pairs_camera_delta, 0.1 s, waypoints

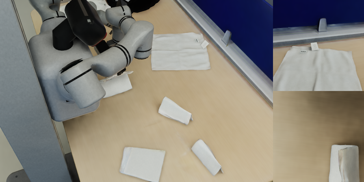R -80 -85 1342, -7 59 80, -50 -72 49, 9. L 42 -267 1513, 82 30 48, 14 72 -68, 64. Camera 1082, 0 -67 -74

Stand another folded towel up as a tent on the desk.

R: position x=-3 y=-1 z=+9 rotation rx=+1.1 ry=+0.0 rz=+0.7 grip=-9
